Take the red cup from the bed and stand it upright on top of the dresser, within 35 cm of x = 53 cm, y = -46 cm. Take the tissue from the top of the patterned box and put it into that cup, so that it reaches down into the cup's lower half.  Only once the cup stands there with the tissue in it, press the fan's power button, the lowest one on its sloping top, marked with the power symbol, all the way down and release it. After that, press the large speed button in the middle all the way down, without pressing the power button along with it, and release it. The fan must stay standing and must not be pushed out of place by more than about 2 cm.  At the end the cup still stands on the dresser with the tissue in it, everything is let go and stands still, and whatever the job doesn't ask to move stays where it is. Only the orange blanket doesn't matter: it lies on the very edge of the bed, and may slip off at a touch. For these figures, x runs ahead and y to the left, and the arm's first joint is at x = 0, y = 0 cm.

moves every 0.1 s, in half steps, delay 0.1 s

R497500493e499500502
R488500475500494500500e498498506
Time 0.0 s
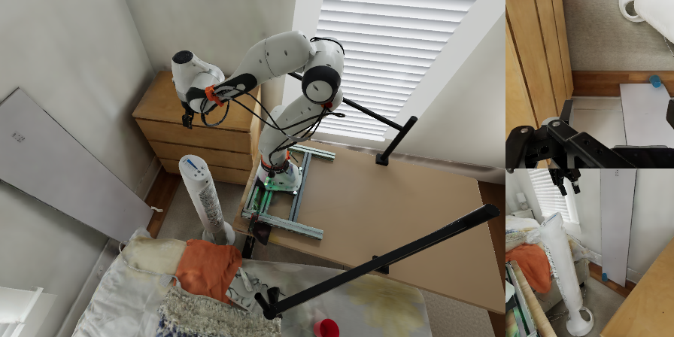C557 R425701443488598514475510404088e544606402

R475502444500486500500e497496515
R461502408500476500500e493494524
R450502370499466502500e488492533
R445500335498460503500e481490538
R447500300498454503500e475488541
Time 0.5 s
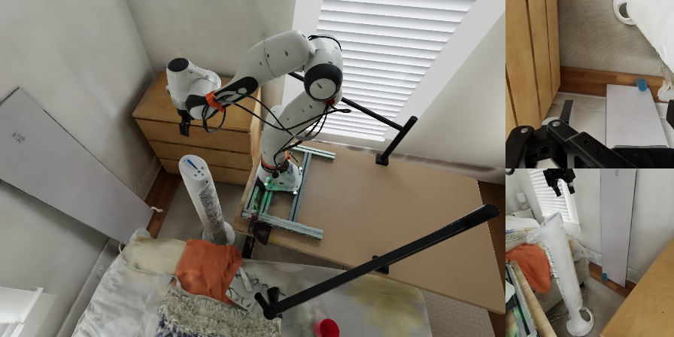C557 R421701430486598512489511401088e544606405

R459502267496448502500e466488543
R479502242496442502500e459486542
R505504221494438501500e453486538
R537506206494434501500e448486535
R533504291494454501500e458490520
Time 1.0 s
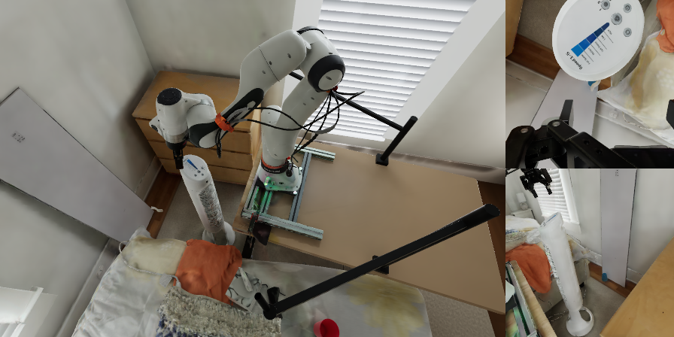C557 R418702384481598505527510404088e540604413

R558504288494454498500e457490514
R591504276494448498500e454490510
R635504239492436497500e450490510
R612504303494452498500e462492503
R639504309492452497500e462494499
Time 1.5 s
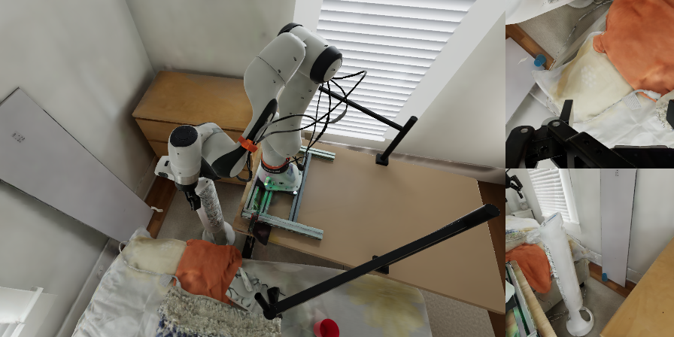C557 R435704340481598496561508421088e533603417

R665506317493448496500e463494494
R710506307492440494500e461494490
R664504357493456496500e469494489
R677504373494458494500e471496485
R688504390494458494500e473496482
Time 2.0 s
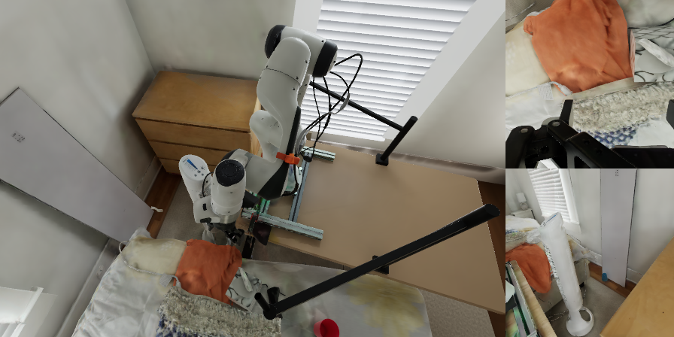C557 R469705308485598487584506447088e528602418

R717504393494452494500e476496479
R730506407494452494500e480496477
R714504430497458493500e484498477
R681504451497466493500e487498479
R636502466497474493500e489498481
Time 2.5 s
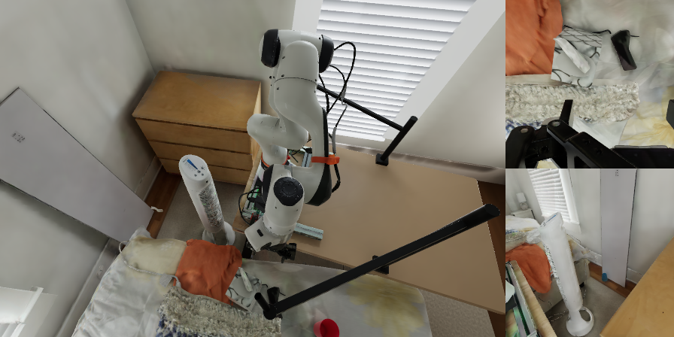C557 R508706293492598481597503475088e525602416

R589500476499484494500e492498483
R547500484499494494500e495500487
R521498487
R509498490
R508496488
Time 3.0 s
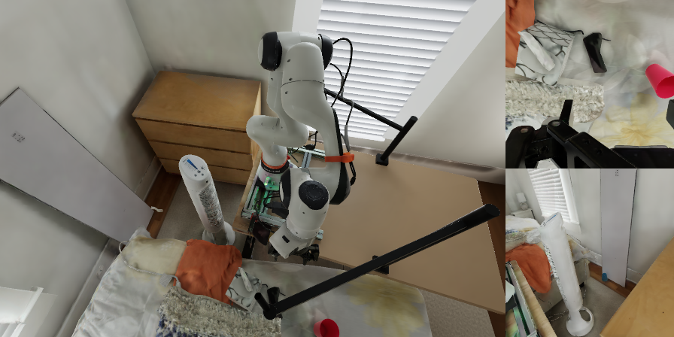C557 R522707290495598480599502485088e524601414

R507496490
R507496490
R506496492
R504498493
R502500497
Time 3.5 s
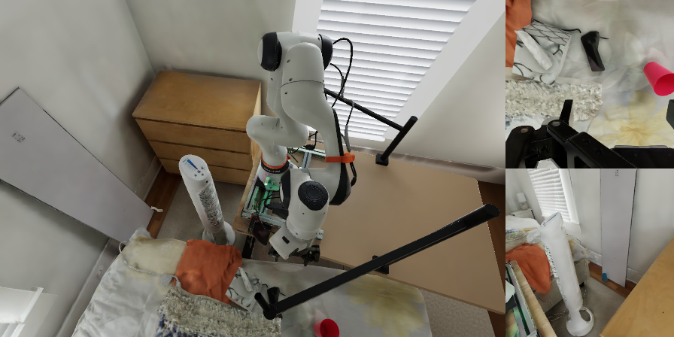C557 R523707289497598480599500484088e524601414

hold
hold
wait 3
R505526496500508500500
R510554492501516498500
R515580488501522498500
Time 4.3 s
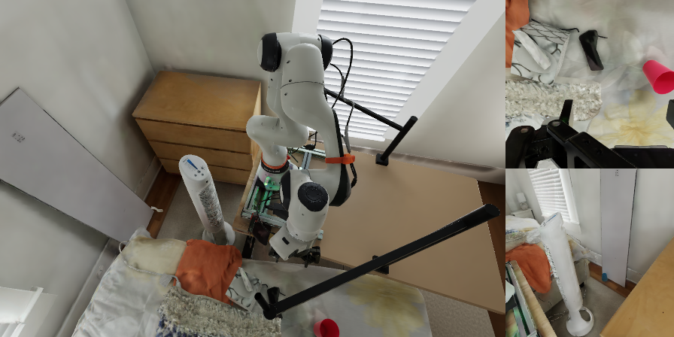C557 R523708289497598479598499482088e524601412

R513598487503524499500
R512602486504526501500
R511600483504528501500
R515596478504528501500
R518592473503528499500
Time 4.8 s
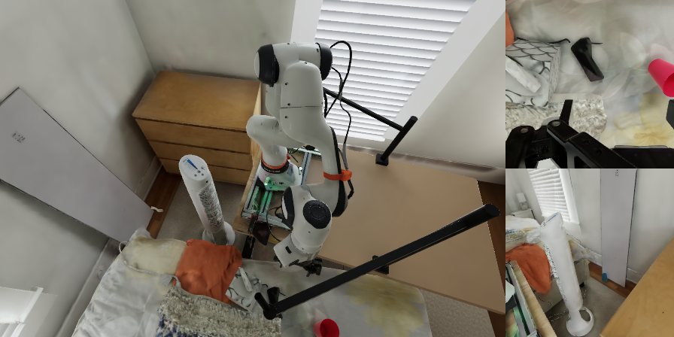C557 R528724286496598482594497466088e521602400

R522586467503528499500
R527584460501530498500
R532580456502530497500
R537580453502530497500
R541578450504530498493
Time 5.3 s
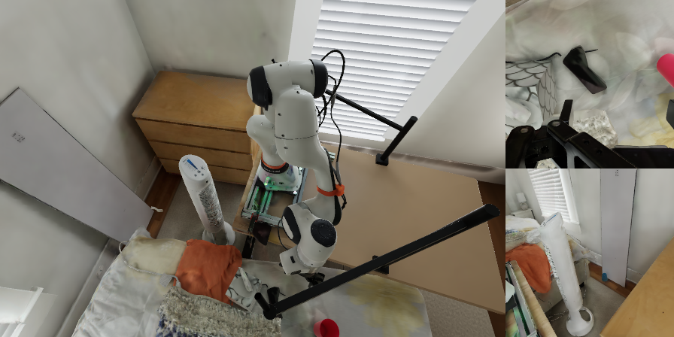C557 R533739281494599484585496448088e516606383

R543576447504530498493
R545572444504528498488
R544570443503528499493
R545566441503528499487
R546562439504530501493
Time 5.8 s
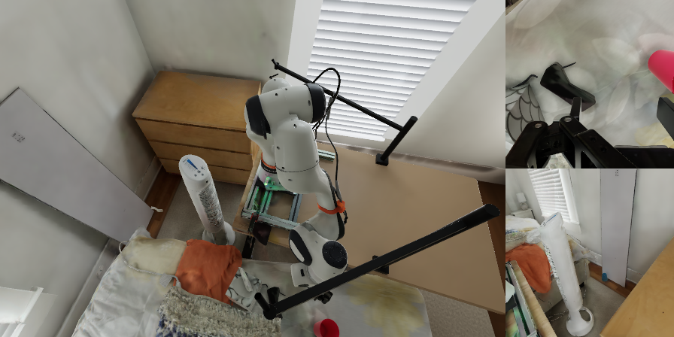C557 R543752273495599487573494432073e514615367

R547558438503530502488
R545554436505528503493
R540548440507526504486
R534540446506522506492
R527532453506520506493
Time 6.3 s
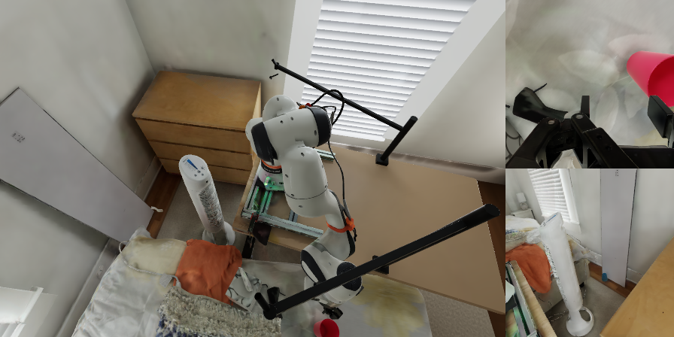C557 R554761263497599488559492420056e518625354

R512522467506514506500
R508516474506510506493
R505512479506510506494
R502510482506508506500
R505510486506508506500
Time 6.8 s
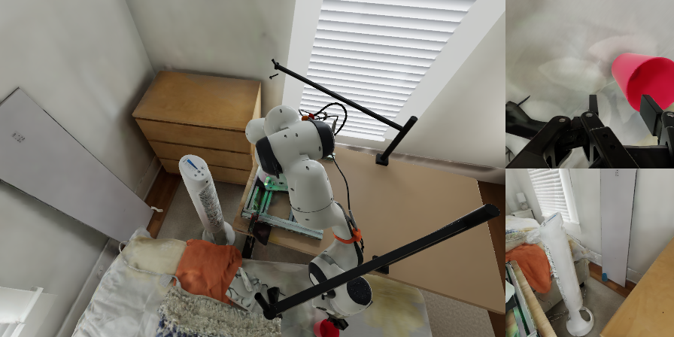C557 R559765257496599489552493415046e521631349

R503510488506508506500
R502510489506508506500
R502508489506506506500
R501508491504506505500
R496506495504504505500
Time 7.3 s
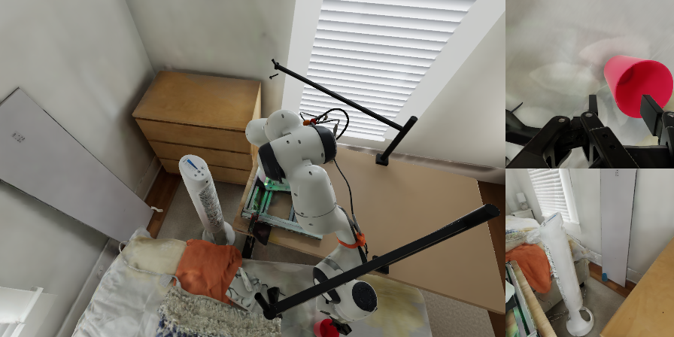C557 R562767254496599490548493413046e523634346

R493504500506502506500
R489502502506502506500
R488500504506502506500
R488500504506502506500
R488500507506500506500
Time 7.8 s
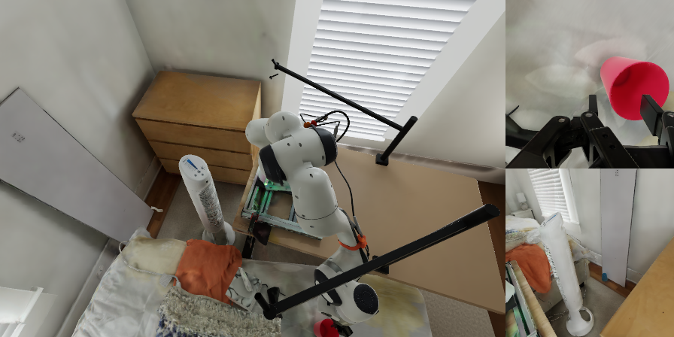C557 R563767253496599490547493412046e523635346

R492498504504500505500
R495498504
R496500502
hold
hold
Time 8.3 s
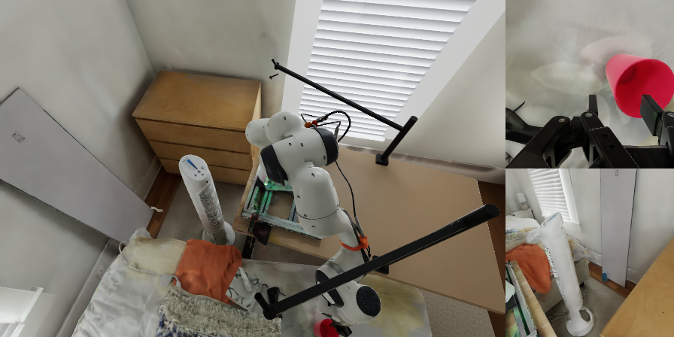C557 R562767253493599492547496412046e524636346

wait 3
R499520494
R498540489
R498540489
R500548486
R502548482
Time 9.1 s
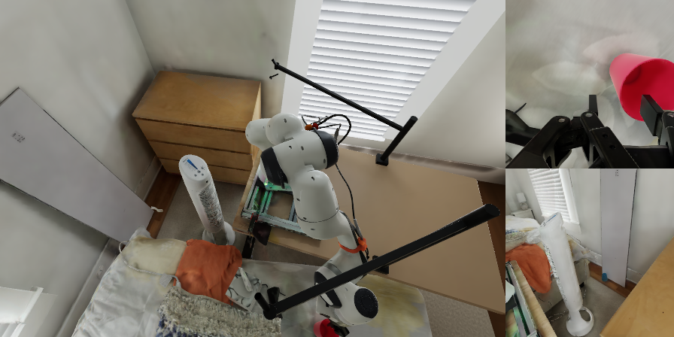C557 R560771254493600494546498411046e524638344

R503546481
R505534482
R505530482494498498500
R505526482494498498500
R505524482494496498500
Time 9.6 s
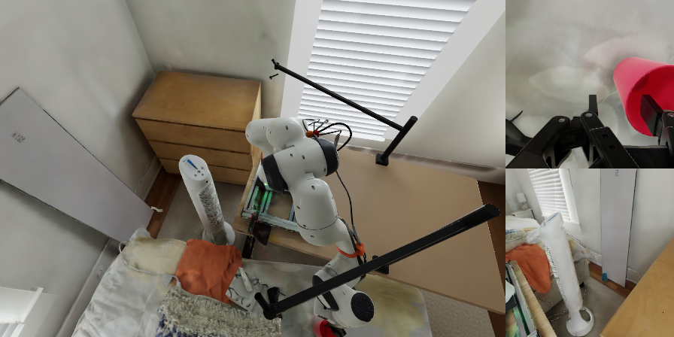C557 R560778253492600495546499411046e525642342

R504524483494496498500
R504526483494496498500
R502526482492496497500
R502522482492496497500
R503516485492496497500
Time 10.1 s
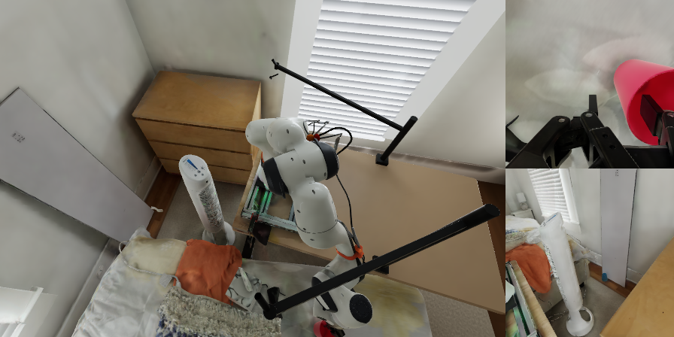C557 R560781253492600495546499411046e526644340

R503510485494496498500
R505506486494496498460
R505504486494496498460
R503506488494496498460
R502506489496496499468
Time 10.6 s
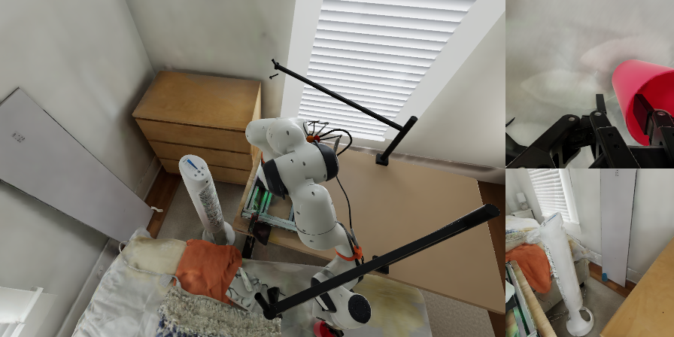C557 R560782252493600494546498411028e526645340

R500506493496498499478
R501504496498500499488
hold
hold
hold
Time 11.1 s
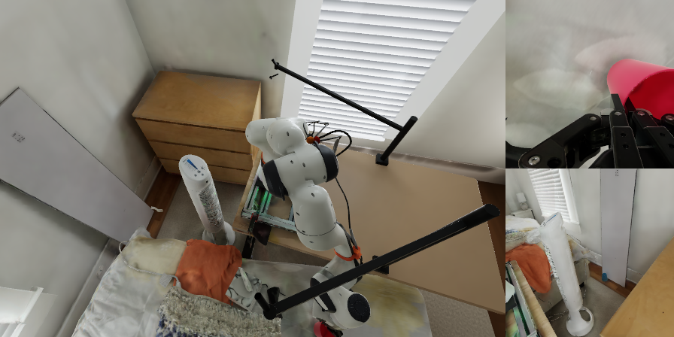C557 R560783251493599492547496412004e525645340

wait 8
R489458517
R480418533
R461394568
R446378606501502498497
R454400604
R445402620
R440404631502500497497
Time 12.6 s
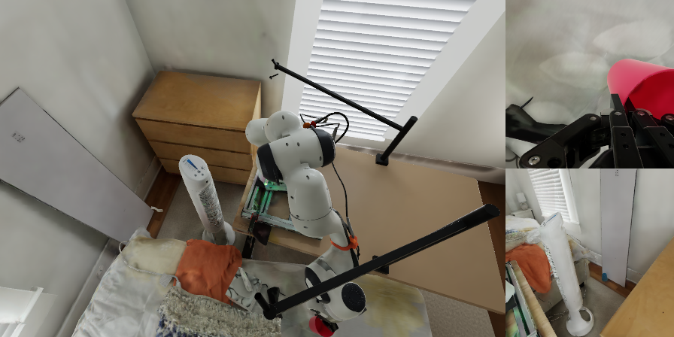C557 R553771257493599492545495411004e521634347

R455424610
R446416616
R439408623499498497497
R428400635
R442416611
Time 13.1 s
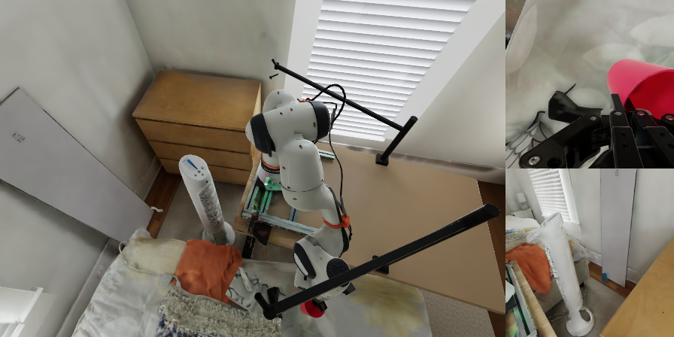C557 R544759272495600493542495410004e517620361

R436412613497498501497
R432410618
R423402629498498499497
R438420606
R433416609
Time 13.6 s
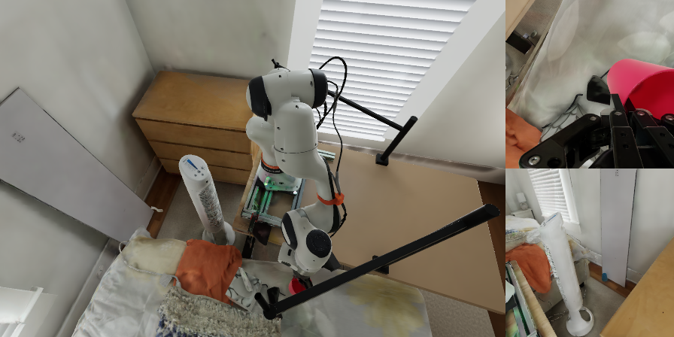C557 R532746288497600493540494409004e516608381

R428414618499496502497
R417408630502498501497
R433424607
R429420609
R427418615500498500497
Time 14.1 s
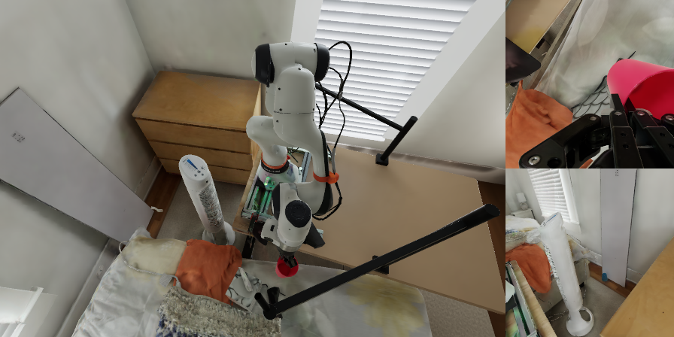C557 R519733302498600492539493408004e520602404

R415410626
R438428603
R437424604
R438424610499498497497
R424416620
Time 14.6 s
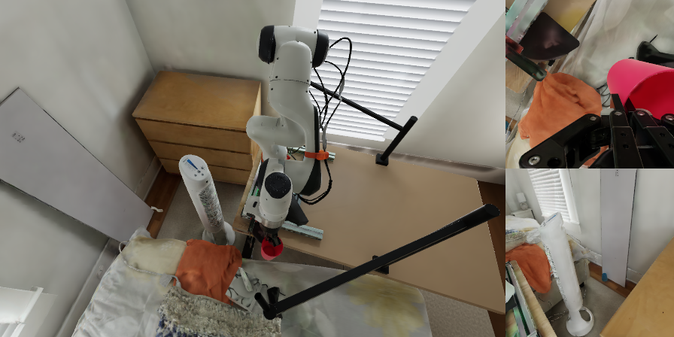C557 R505721316497600492538494408004e524603426

R413408625498500496497
R411406628
R411408628
R414410628498496499497
R414414623498498499497
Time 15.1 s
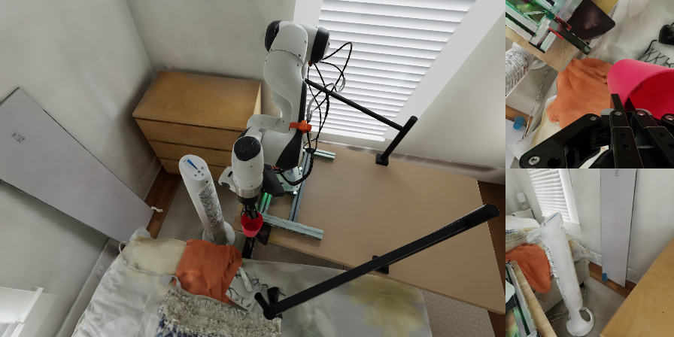C557 R487704334499600492535493407004e531610447

R421418613
R426422602
R435432589501496498497
R441440581
R445446574
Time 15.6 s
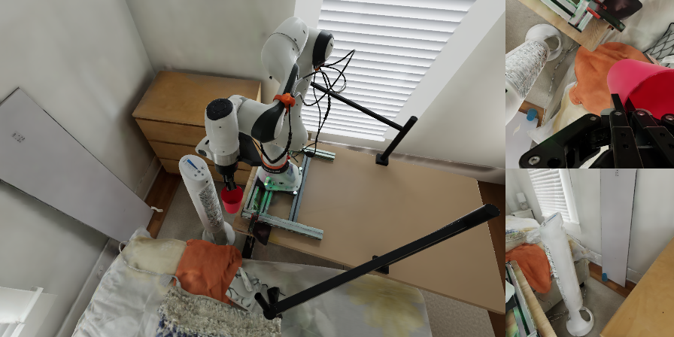C557 R470691351499599490533491406004e538618457

R446450572502496497497
R446452572502496497497
R445452574502496497497
R445452574502494497497
R445454574502494497497
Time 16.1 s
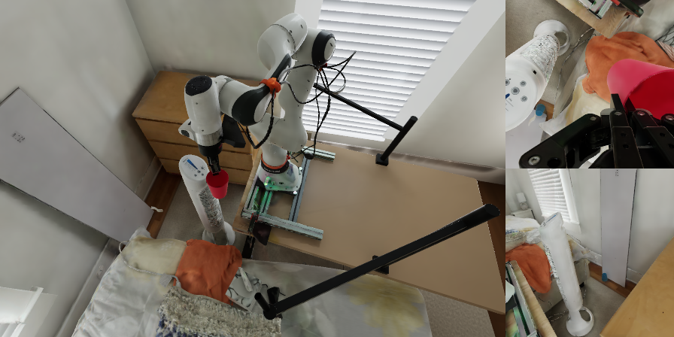C557 R458682362499599490531490405004e540619457

R444458573503494495497
R442462572503496495497
R440466571503496495497
R439470570505496496497
R437474571506494494497
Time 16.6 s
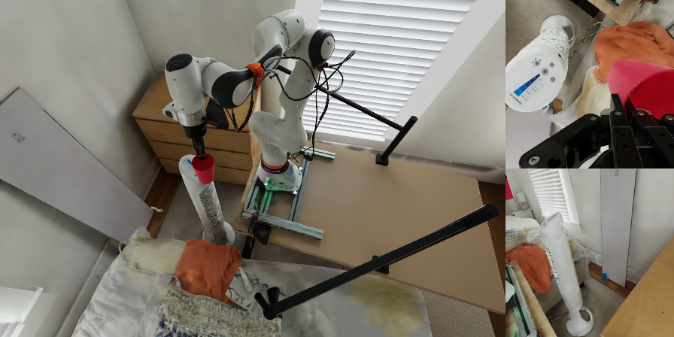C557 R446675374500599488530489405004e540618456

R436476570506494494497
R436480570504494493497
R435484572504494493497
R435488572504494493497
R435490572503494495497
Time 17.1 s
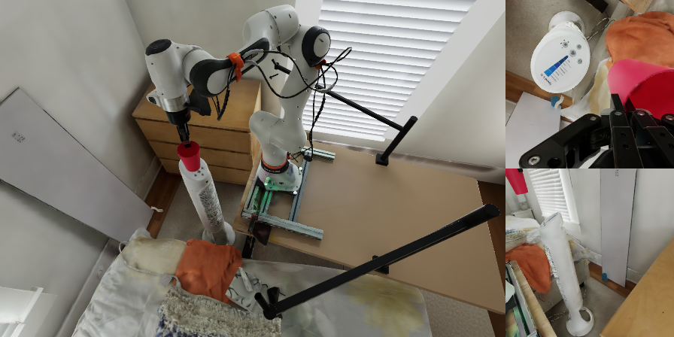C557 R432672386500599489528489405004e536615453

R458492551503494495497
R461494546503494495497
R466494543505494496497
R465494544505494496497
R476494535503494495497
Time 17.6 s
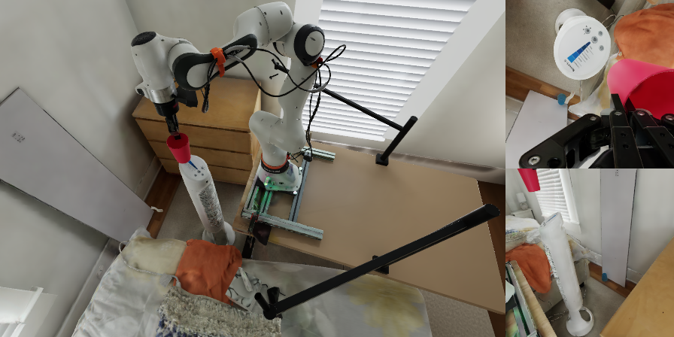C557 R422672395501599489527489404004e531612450

R480494530502494497497
R485494526502492497497
R486494524502492497497
R487494523502492497497
R488494521502492497497
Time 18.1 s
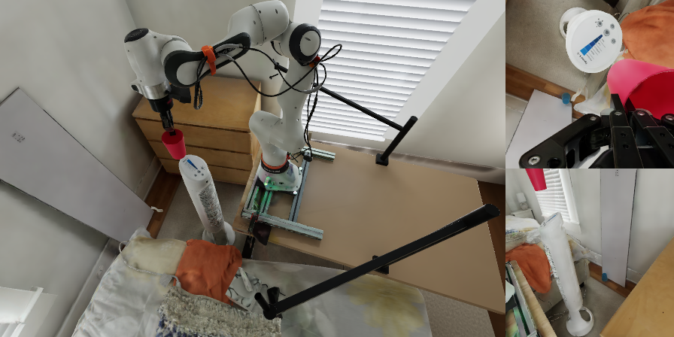C557 R417672399502599490527490404004e528610448

R491494520502492497497
R492494519502494497497
R493496517501494496497
R497496512499492497497
R502496508499492497497
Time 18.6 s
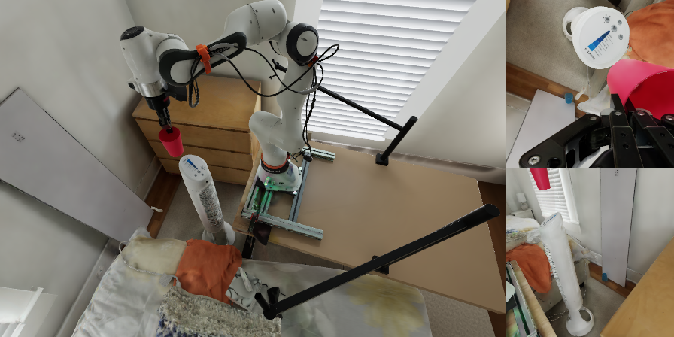C557 R414672402502600490526490404004e527609446

R505494503499492497497
R506494502499492497497
R507494500499492497497
R509494501499492497497
R509494501499494497497
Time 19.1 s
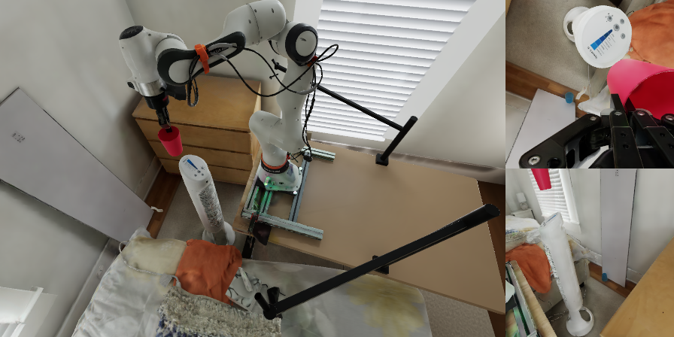C557 R413672403502600490527490404004e526609446

R507496500
R506496499
R504498498
hold
hold
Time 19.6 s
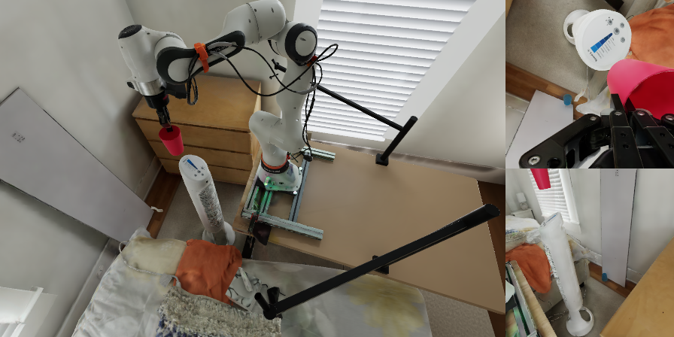C557 R414671403504599491529490405004e526609446

hold
R499502504e501500498
R491504513500504500497e502494487
R479510531500508500497e501488469
R463520555500514500497e497478447
R446532580499520502497e488468422
R428546603499526502497e472462402
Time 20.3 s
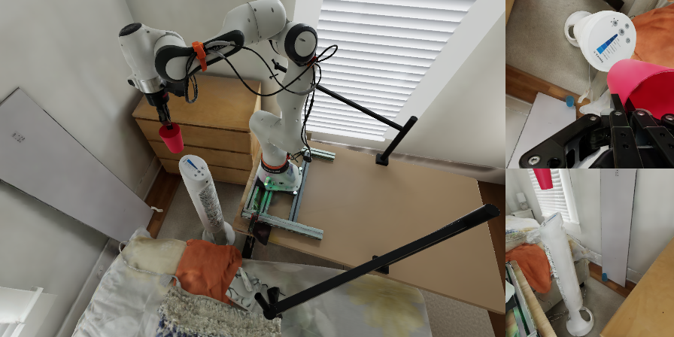C557 R413672408504599490526489404004e526608443

R416562632501530503497e451462390
R413578658502534501497e426464385
R417594688504538501497e400472391
R427612719504540501497e378482406
R447628747506542499497e358496428
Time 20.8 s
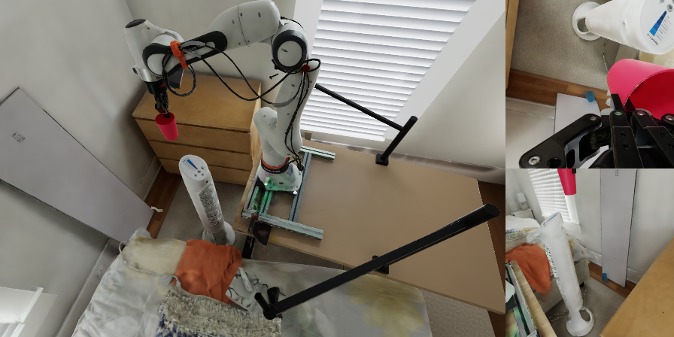C557 R402683435501599486506486401004e520603430

R462602682506530499497e383502455
R482612698506532499497e378514480
R504624715504536501497e374524504
R536644758503542502497e369536530
R535616702504532501497e398532530
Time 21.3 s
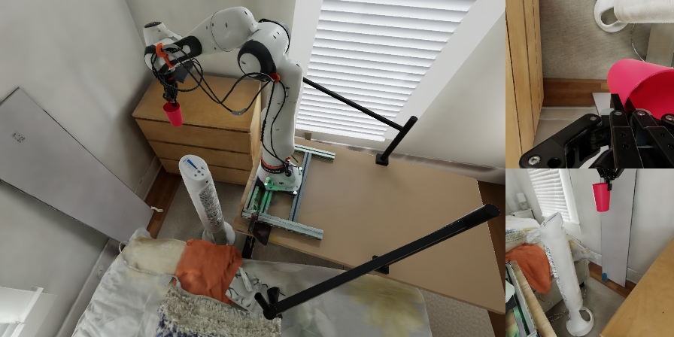C557 R400701474498599488484487402004e501604423

R562628708503532499497e400542551
R581634705504534501497e408550568
R609648718504536501497e415558587
R589618664503528499497e437548571
R602618653503526499497e447552578
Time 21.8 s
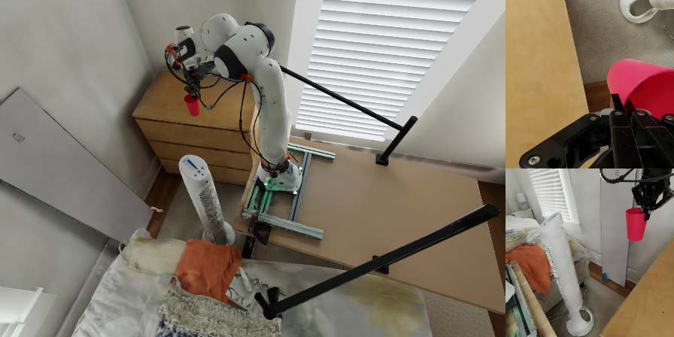C557 R417723513496599489463489408004e486610432

R601610636503526502497e459552579
R607608628503526502497e468552580
R606600610503524499497e478548575
R579578580503518499497e485538558
R541552547503512502497e491524538
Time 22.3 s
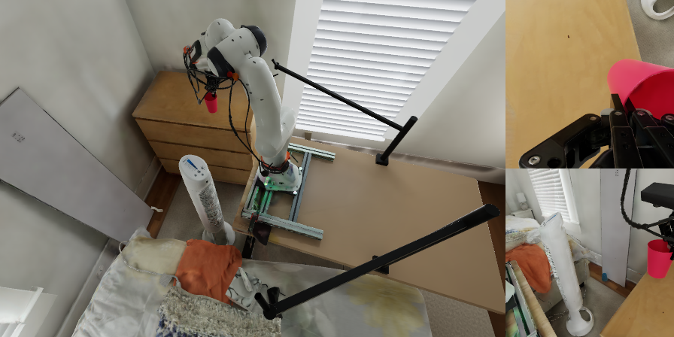C557 R438740536497599490450490414004e480618443

R512532525502506504497
R498522513502504504497
R499518512502504504497
R507520512502504504497
R509522511502506504497
